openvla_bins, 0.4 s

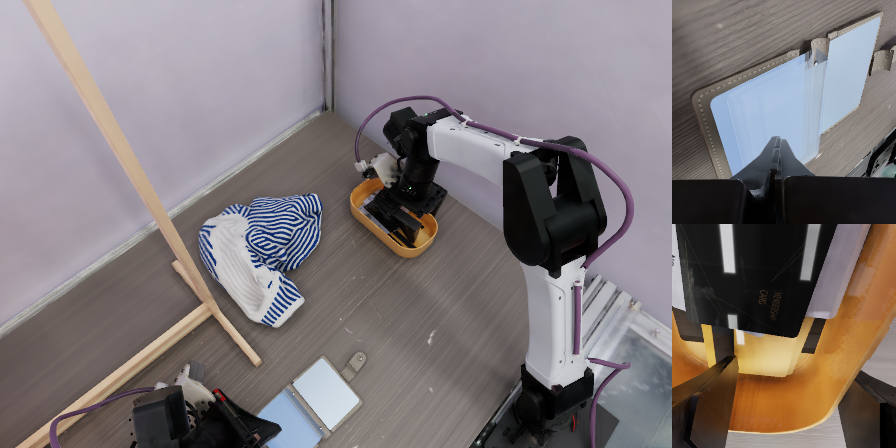R 167 3 872, -5 54 84, 63 -64 45, 60. L -101 313 664, 42 -4 91, 57 -76 -30, 0. Camera 759, 0 -54 -84

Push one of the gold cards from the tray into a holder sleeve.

128 133 135 129 128 128 171 128 128 128 128 128 128 1
